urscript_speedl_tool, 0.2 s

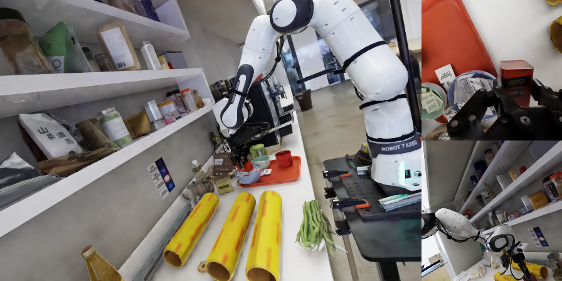R 32 381 969, 2 100 2, -78 3 -63, 45. Camera 543, -8 20 98, 93 37 0

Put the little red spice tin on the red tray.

speedl(in_tool([0.009, -0.290, 0.035, 0.04, 0.04, 0.72]), a=5)
rq_move(168)
